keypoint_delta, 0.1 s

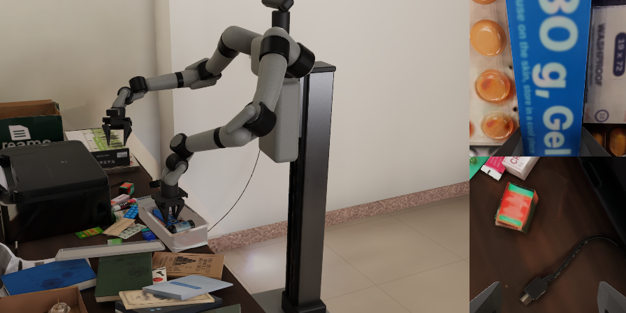R -441 664 1969, 2 82 -58, -100 0 -3, 55. L -209 807 1624, -2 100 5, 84 -1 55, 30. Base. Camera 832, 0 34 94, 100 0 0

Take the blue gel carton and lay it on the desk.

R500500500504500500495500500 L500500500492500495508500505 B500500500
